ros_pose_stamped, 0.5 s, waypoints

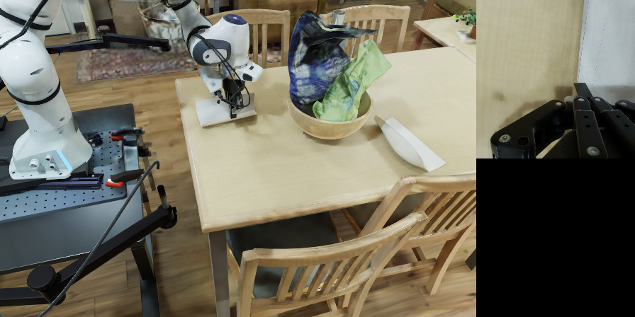R 535 101 40, -3 2 -100, -9 100 2, 1. Camera 281 -882 835, 19 68 -71, 96 -27 0
pose: {position: {x: 0.5348, y: 0.1005, z: 0.0397}, orientation: {x: 0.045, y: -0.999, z: -0.009, w: 0.013}}
gripper: {position: 0.0011}

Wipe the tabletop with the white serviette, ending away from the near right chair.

pose: {position: {x: 0.5112, y: 0.1690, z: 0.0380}, orientation: {x: 0.044, y: -0.999, z: -0.001, w: -0.002}}
gripper: {position: 0.0000}
